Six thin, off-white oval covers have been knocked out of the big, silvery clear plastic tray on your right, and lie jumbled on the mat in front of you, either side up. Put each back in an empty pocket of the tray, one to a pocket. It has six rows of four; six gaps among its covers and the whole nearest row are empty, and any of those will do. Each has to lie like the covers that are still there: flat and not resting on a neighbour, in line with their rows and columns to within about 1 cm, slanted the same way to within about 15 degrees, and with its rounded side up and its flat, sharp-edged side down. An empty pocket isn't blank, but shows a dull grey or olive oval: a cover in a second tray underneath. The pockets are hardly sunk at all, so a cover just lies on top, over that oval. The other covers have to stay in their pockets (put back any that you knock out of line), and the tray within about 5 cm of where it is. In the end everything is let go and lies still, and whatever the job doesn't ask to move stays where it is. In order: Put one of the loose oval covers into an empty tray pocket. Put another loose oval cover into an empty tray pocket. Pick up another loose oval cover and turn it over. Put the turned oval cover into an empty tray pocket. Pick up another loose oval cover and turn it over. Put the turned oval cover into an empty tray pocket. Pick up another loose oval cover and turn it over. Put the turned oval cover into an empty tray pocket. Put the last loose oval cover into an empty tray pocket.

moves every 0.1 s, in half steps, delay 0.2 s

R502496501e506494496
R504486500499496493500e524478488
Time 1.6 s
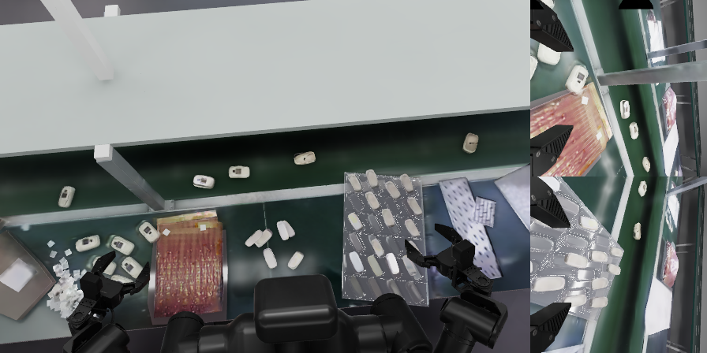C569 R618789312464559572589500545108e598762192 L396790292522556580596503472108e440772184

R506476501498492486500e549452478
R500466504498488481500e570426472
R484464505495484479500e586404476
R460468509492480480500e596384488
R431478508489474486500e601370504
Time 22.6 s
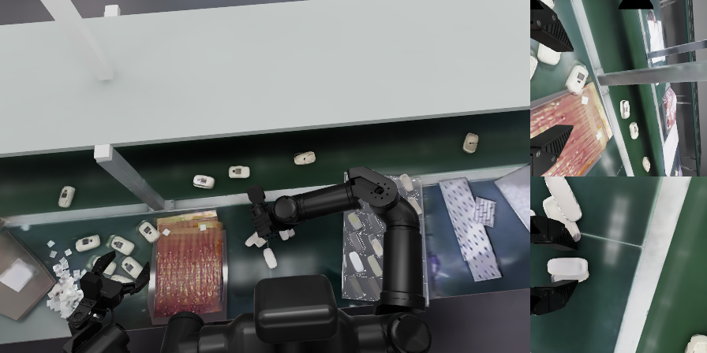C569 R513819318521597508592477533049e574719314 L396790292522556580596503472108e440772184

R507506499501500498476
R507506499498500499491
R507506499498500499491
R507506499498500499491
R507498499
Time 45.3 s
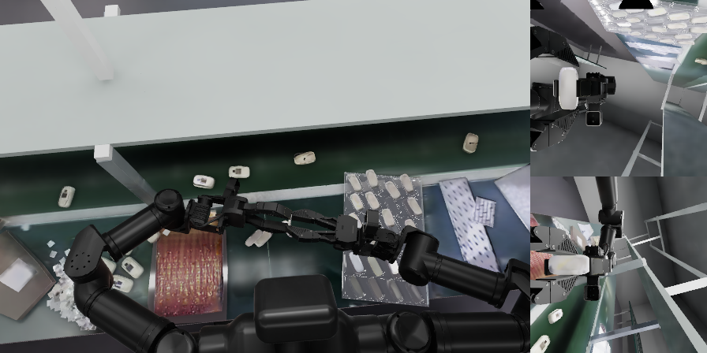C569 R513743307402504520520527594031e646714249 L518743307598496481501404527069e394727270

L501500498500502500506
hold
hold
hold
hold
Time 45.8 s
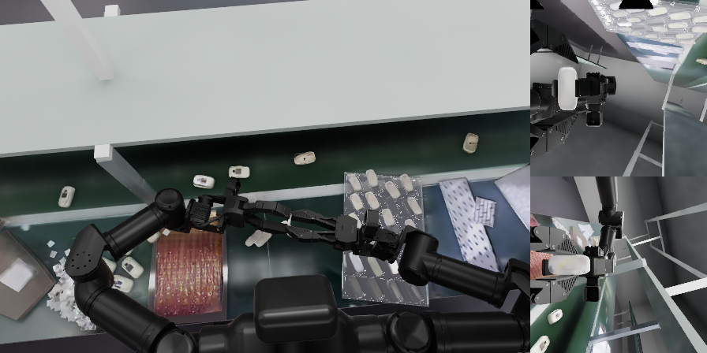C569 R513743307402504519520527594031e646714249 L518743307598496480501404527078e394727270

R504500500 L496500500500500500515
R507500499 L493500501500500500515
R510500498 L491502504500498500511
R510500498 L491500504
R510502498 L492500503
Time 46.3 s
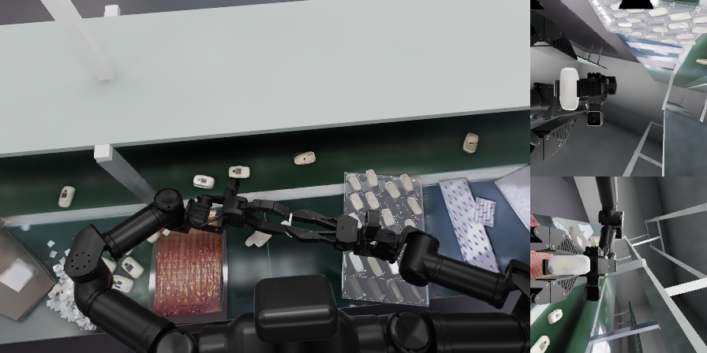C569 R514743306402504519520527594031e646714248 L517743307598496481501404527092e394727269

R504502500 L496500500
Le502490505
Le502490505
hold
hold
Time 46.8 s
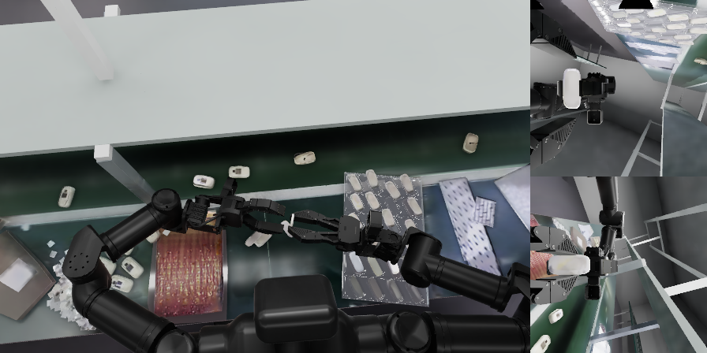C569 R515743306402504519520527594031e647714247 L516743307598496481501404527092e393726269

hold
hold
hold
R504508506496502498490e500500500
R511530528493508492490e500500504
R523560556486516484490e499500511
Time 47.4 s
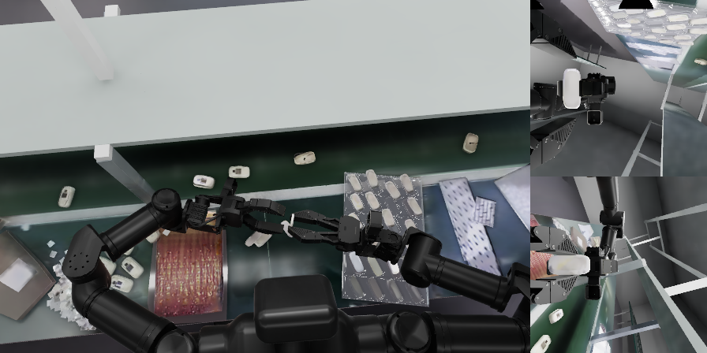C569 R515743306402505520520528594031e646714247 L516743307598496481501404527092e393726269

R536588576479524476490e499500515
R552610589473530469490e497500519
R571628591469534464490e497500523
R593638587465536458490e495500527
R609642573462536454490e495500529
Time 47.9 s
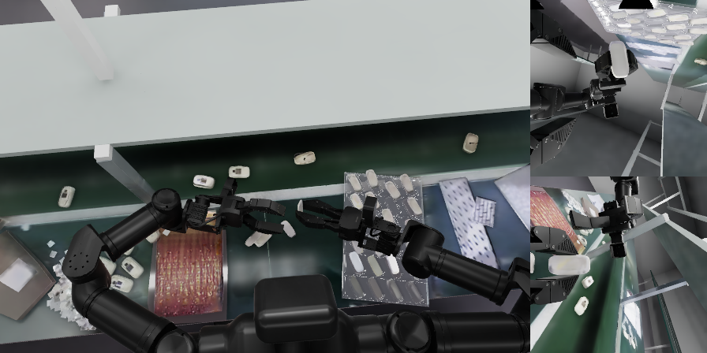C569 R530773328417539540554540574031e646714251 L516743307598496481501404527092e393726269

R622634555462536452490e494502530
R630622531462534452490e493502532
R629600511461528453490e493500532
R625576491461522453490e490500533
R615550480464516455490e491500531
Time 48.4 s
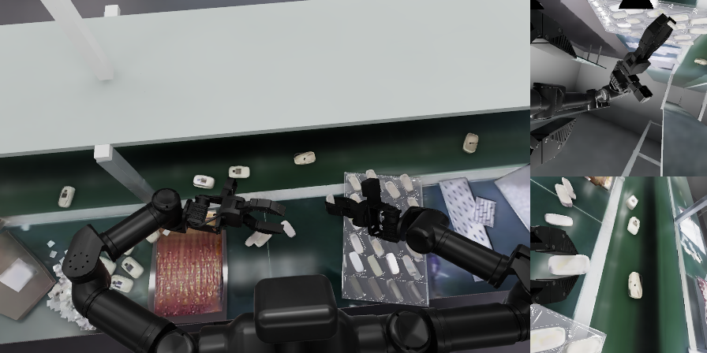C569 R560804336453580537586531541031e644714258 L516743307598496481501404527092e393726269

R602526471468510462490e490500529
R589508466471506468490e492498525
R574492468474502471490e492498525
R559482471479496476490e490500524
R546476480483494480490e492500521
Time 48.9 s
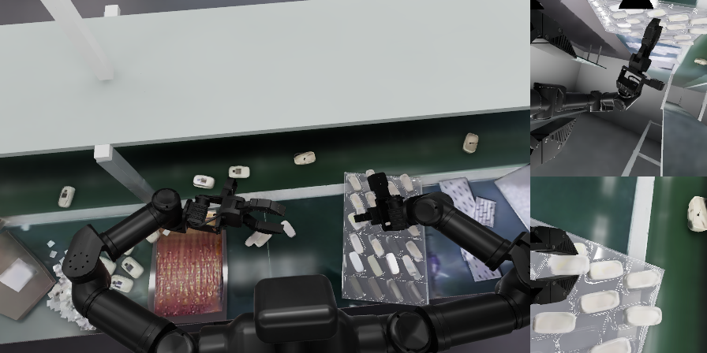C569 R587812325488599511596508527031e642714265 L516743307598496481501404527092e393726269

R535478484487494487490e494502517
R521482490491494491490e494500513
R511490496496498496490e496500509
R502494501e497500505
hold
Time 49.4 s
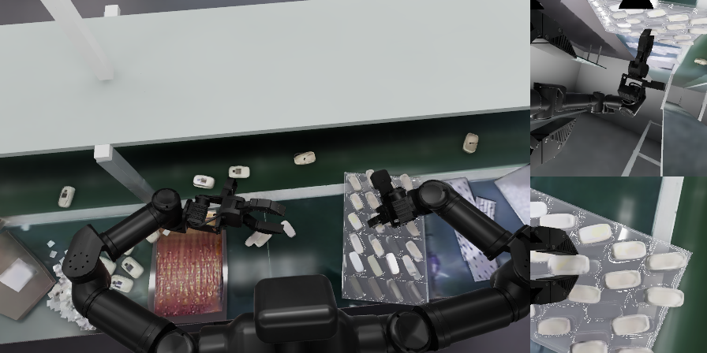C569 R595807321500600500595500531031e641714268 L516743307598496481501404527092e393726269

hold
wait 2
R500510504
R503520508
R502526505
R501528503
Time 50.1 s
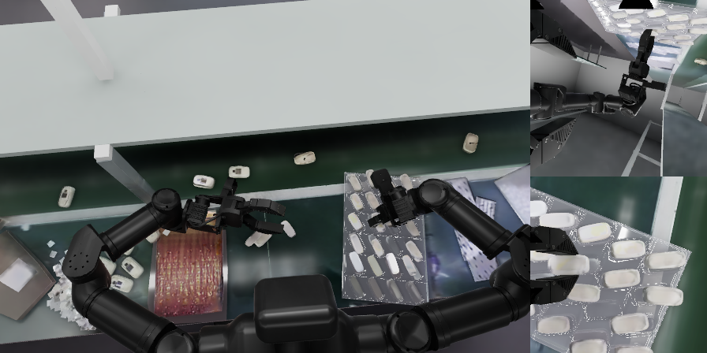C569 R595809322500600501595500531031e641714269 L516743307598496481501404527092e393726269

R500530500
R498528499
R499518497
R499510497
R500508500
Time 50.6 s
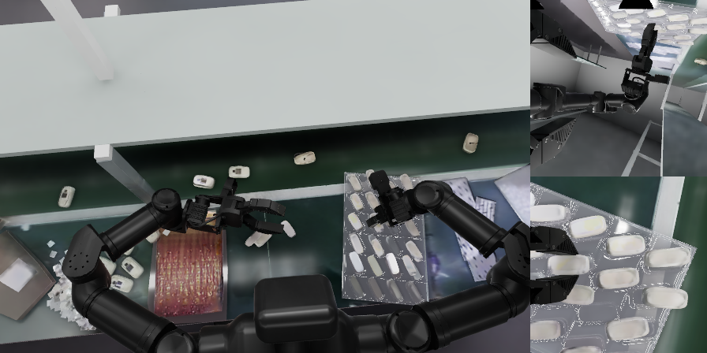C569 R595814323500600501595500531031e640715271 L516743307598496481501404527092e393726269

R498506499498498499514
R499504497498498499510
R499502497500500500507
hold
hold
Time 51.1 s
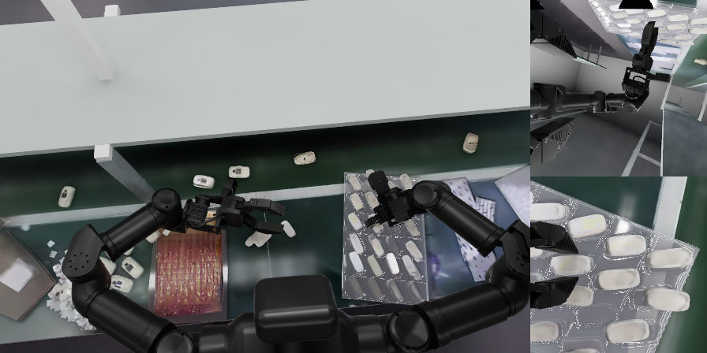C569 R595815323500600500595500532039e640715271 L516743307598496481501404527092e393726269

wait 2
R500490500
R500480500
R500472504500500500513
R499470506502500501513
R499472506502500501510
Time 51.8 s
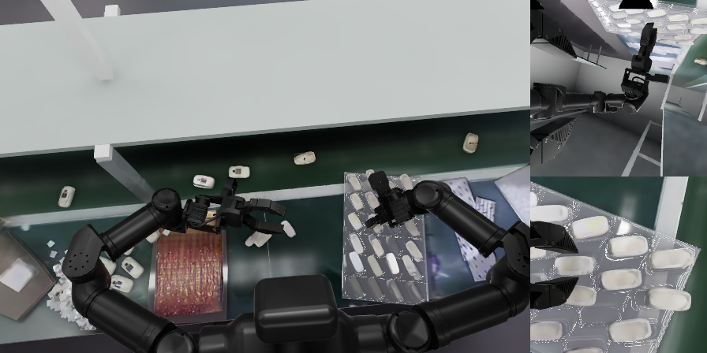C569 R595813322500600499595500532042e640715270 L516743307598496481501404527092e393726269

R500472504
R500470504
R500470504
R500482504
R500492504
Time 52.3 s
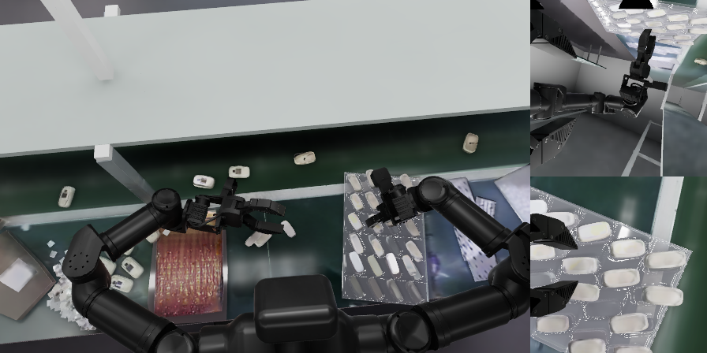C569 R596806322500600499595500532051e640714270 L516743307598496481501404527092e393726269

R499496502
R498496504
R498496504
R500496504
hold
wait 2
